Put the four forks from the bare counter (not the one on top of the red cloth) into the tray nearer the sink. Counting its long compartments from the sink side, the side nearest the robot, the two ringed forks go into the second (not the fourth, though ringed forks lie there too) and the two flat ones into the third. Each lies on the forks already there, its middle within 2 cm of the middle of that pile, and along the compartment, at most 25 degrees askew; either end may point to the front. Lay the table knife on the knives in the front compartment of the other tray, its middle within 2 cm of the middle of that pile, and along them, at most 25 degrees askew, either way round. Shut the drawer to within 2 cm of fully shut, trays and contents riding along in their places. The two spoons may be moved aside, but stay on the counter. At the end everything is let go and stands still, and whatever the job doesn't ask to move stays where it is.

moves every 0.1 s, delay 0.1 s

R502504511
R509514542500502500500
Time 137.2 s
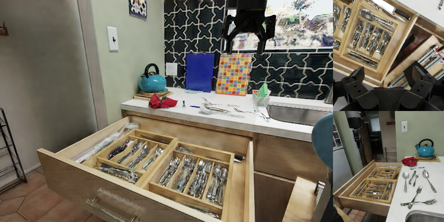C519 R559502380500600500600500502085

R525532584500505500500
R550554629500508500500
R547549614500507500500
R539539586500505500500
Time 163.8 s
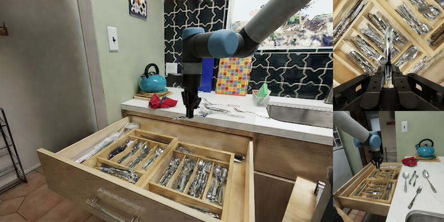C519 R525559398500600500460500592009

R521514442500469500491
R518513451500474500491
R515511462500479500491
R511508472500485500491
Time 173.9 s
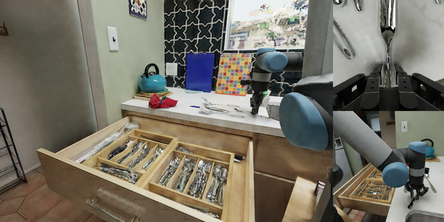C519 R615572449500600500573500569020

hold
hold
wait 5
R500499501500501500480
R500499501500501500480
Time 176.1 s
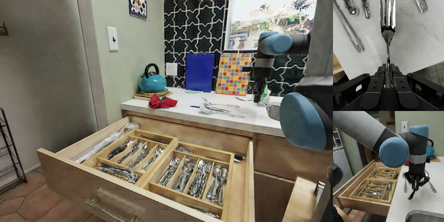C519 R615555449500600500573500568008

R500497500
hold
hold
hold
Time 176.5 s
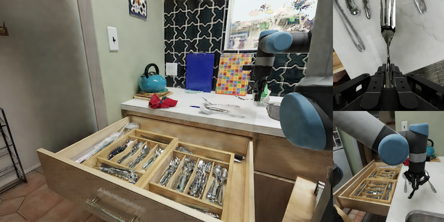C519 R615554449500600500573500568008

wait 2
R497502500
R490502499500501500492
R479503497500503500492
R465504495500505500492
R450505492500507500492
R436507488500508500492
R424507483500510500492
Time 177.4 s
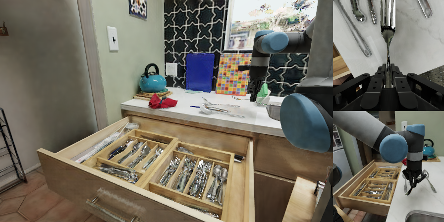C519 R606555448500600500576500565008

R413508477501512500492
R405509470501513500492
R399509462501514500492
R396510454501515500492
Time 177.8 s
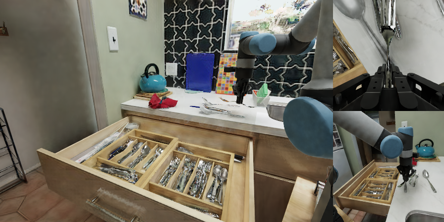C519 R585557442500600500582500557008

R395510446502516500492
R396510439502517500492
R399510433502517500492
R404510428502517500492
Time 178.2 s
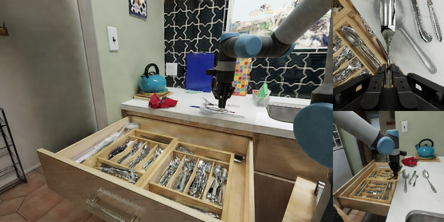C519 R563559431500600501588499547008

R410509424501516501492
R417509422501516501492
R426509421501515501492
R435508423501514501492
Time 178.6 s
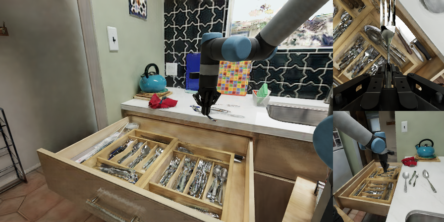C519 R538561412500600502594499533008

R444507427501513501492
R453507434501511501492
R462506442501510501492
R471505453501508501492
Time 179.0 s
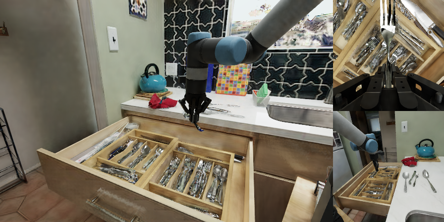C519 R526563397500600503597500524008

R480504465501506501492
R488502477501503500492
R493502487
R497501493
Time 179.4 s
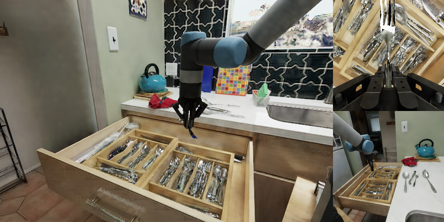C519 R520563387499600503598500519008

R499501496
R500501498
hold
hold
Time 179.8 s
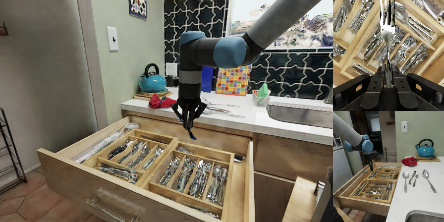C519 R520563387500600503598500519008

hold
hold
hold
hold
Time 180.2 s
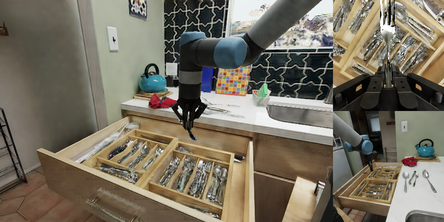C519 R520564386500600504598500519008

hold
R498507501500502500492
R496526505500508500492
R493553508500515500492
R492584508499523500492
R494609505499529500492
R499625499499533500492
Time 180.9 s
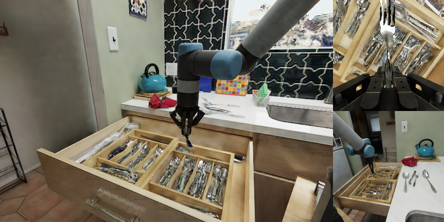C519 R518577388500600504600500505008

R501600497499526500492
R506598491500526500492
R509587488500523500492
R510572487500519500492
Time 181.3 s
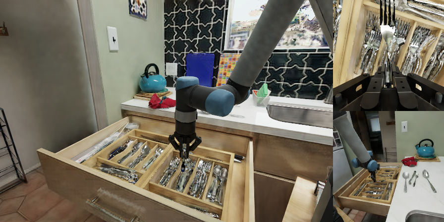C519 R518602388500600504598501482008

R508552489500514499492
R506532492499509499492
R504518495499505499492
R503510497
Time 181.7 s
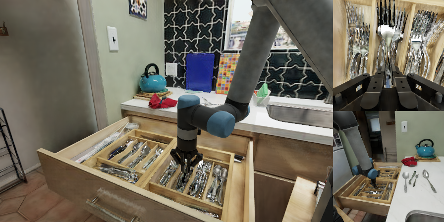C519 R519613386501600504596501471008

R502506498
R501504499
R501503499
R501502499
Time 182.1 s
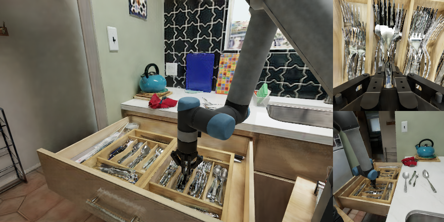C519 R520615385501600504595500470008

hold
hold
hold
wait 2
R499499501500500500514
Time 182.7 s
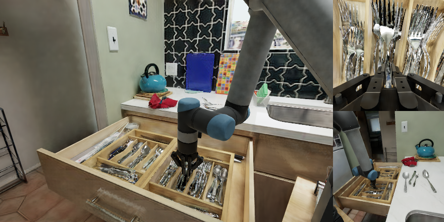C519 R520615385501600503595500469008

R499499501500500500509
R499499501500500500509
R499499501500500500509
R500499500500500500507
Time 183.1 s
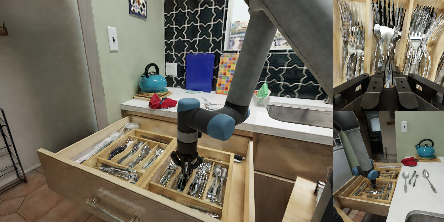C519 R520615385501600503595500469015

hold
hold
hold
hold
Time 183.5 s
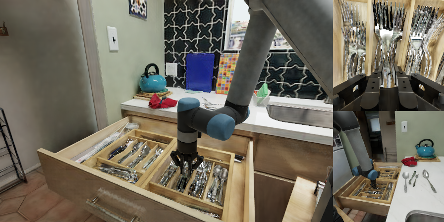C519 R520615385501600503595500469017

hold
R501495504500502500500
R502481514500508500500
R506460528500518500500
R511435543500529500500
R518411553500539500500
R526393557500545500500
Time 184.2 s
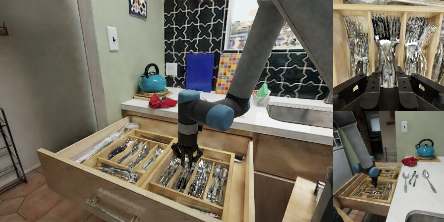C519 R522604392502600503589499454017

R523413544501537500500
R529408539501538500500
R533410532501536500500
R534414527501535500500
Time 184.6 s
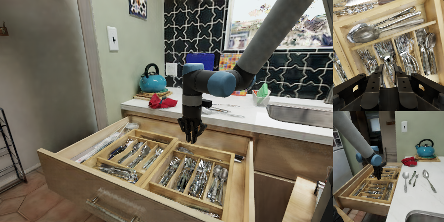C519 R527584402503600502572499430017

R530428520500529500500
R521450513500520500500
R513469508500512500500
R507484505500506500500
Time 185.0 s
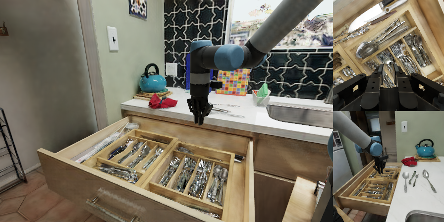C519 R534566407503600501552499414017

R503492503500503500500
R501496502
R500498502
hold
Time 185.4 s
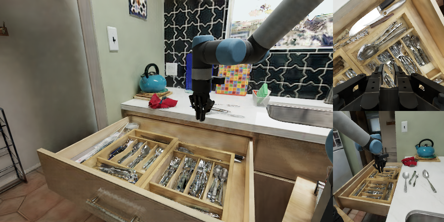C519 R535563408504600501549499413017

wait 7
R501501505501503501500
R506498520501510501500
R513495541501520501500
R524491566500533501500
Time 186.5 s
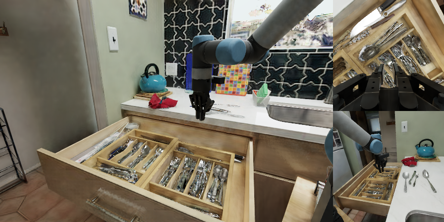C519 R536563411503600502545500411017

R538488589500545502500
R553486607500554502500
R567485617500561502500
R557488592499548502500
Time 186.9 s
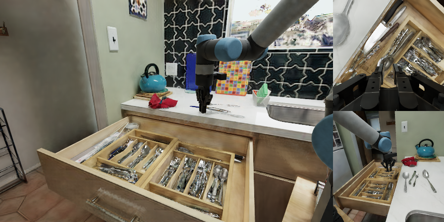C519 R545560433502600501510501400017

R565489591499549502500
R571489586499549502500
R576490583499549502500
R574491574499545501500
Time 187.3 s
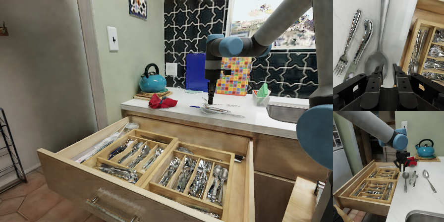C519 R561557455501600501468501405017

R561493557499536501500
R542495537499524501500
R525497521499514501500
R513499510499508500500
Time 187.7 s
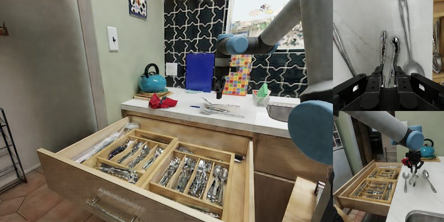C519 R573556468500600500445501417017

R507500504499504500500
R503500501
R502500499
hold
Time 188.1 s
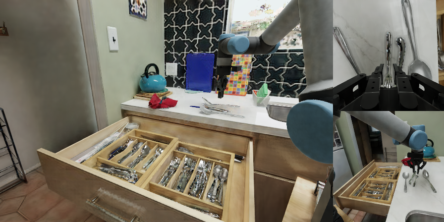C519 R575556470500600500441500419017

hold
hold
hold
hold
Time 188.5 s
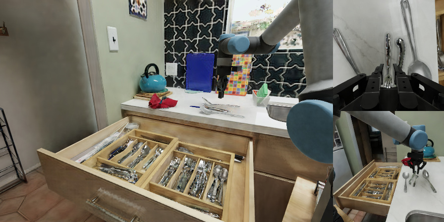C519 R576556469500600499441500420017

hold
R498518502
R496552503
R495569503501499500500
R495562502
R496545500
R497527499
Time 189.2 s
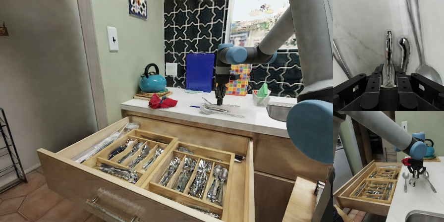C519 R575568470500600500441500419017

R497514499
R498508499
R498505499
R498503499
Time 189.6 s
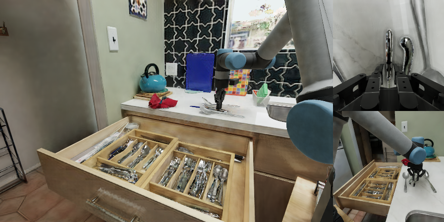C519 R575573470500600500441500419017

R499502499
hold
hold
hold
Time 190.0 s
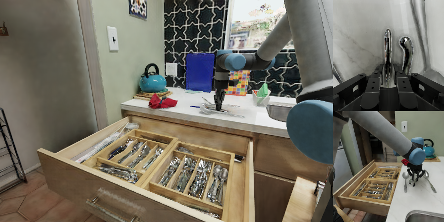C519 R574573470500600500441500419017

hold
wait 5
R500498501500500500483
R500498501500500500483
R500498501500500500483
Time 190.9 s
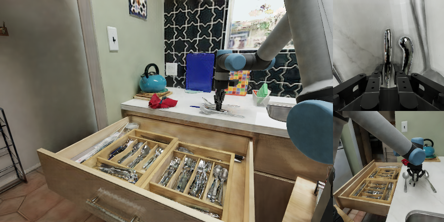C519 R574574470500600500441500419017

hold
R500499501500500500490
R500499500500500500491
R500499500500500500491
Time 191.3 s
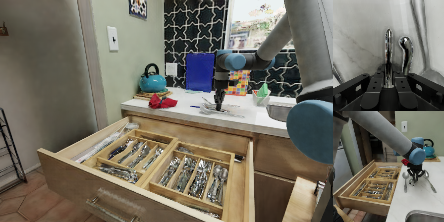C519 R574573470500600500441500419009

R500481501500500500491
R500448501
R500431500
R500439500
R500455499
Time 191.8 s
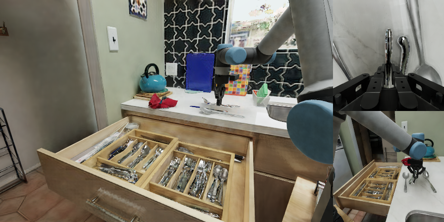C519 R574562470500600500441500419009

R500474499
R500487500
R500494500
R500497500
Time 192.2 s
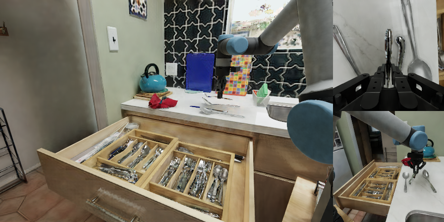C519 R574556470500600500441500419009

hold
hold
hold
hold
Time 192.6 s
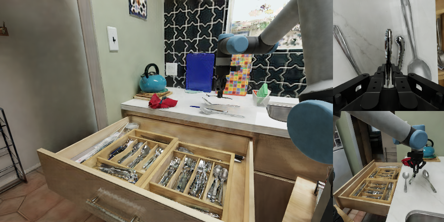C519 R574555470500600500441500419009

hold
R498501498
R490501491500502500491
R479502480500505500491
R466502465500509500491
R453503450500512500491
R443504435500515500491
R436505420500518500491
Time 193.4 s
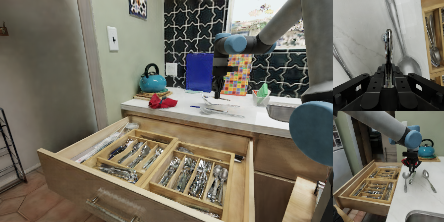C519 R566556461500600500435500424009

R433506407500521500491
R433507396500523500491
R436509388500524500491
R453508412501518500491
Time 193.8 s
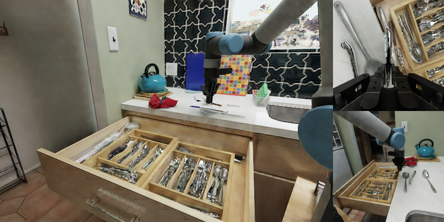C519 R550557439500600499423500436009

R458509408501519500491
R464510405501519500491
R467511397500521500491
R472513392500521500491
